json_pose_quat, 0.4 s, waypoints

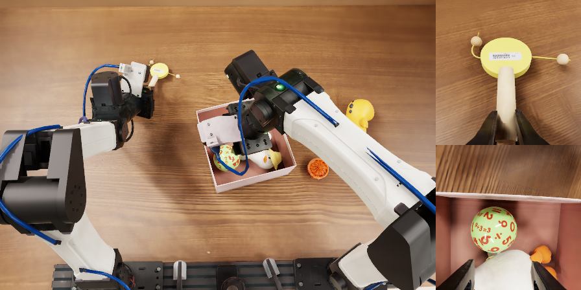R 282 -11 143, 0 33 -95, 96 27 10, 44. L 469 203 31, 74 -31 -60, -33 -94 7, 14. Camera 64 29 785, 31 -1 -95, -2 -100 1
{"right": {"position": [0.282, -0.011, 0.143], "rotation": [0.098, -0.587, -0.792, -0.134], "gripper": 0.044}, "left": {"position": [0.469, 0.203, 0.031], "rotation": [0.107, 0.884, -0.135, 0.434], "gripper": 0.014}}

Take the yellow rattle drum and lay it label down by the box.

{"right": {"position": [0.273, -0.012, 0.145], "rotation": [0.127, -0.552, -0.799, -0.200], "gripper": 0.042}, "left": {"position": [0.462, 0.187, 0.114], "rotation": [0.171, 0.875, -0.088, 0.443], "gripper": 0.000}}
